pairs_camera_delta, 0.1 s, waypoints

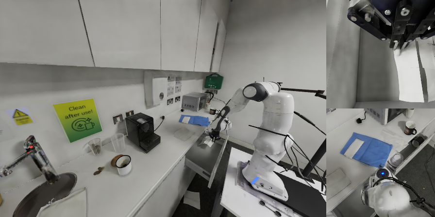R 575 374 1041, 0 94 34, -73 -23 64, 9. Camera 605, 0 -94 -35

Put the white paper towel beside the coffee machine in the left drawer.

position x=+14 y=+43 z=+3 rotation rx=+0.4 ry=-0.3 rz=-0.1 grip=-8
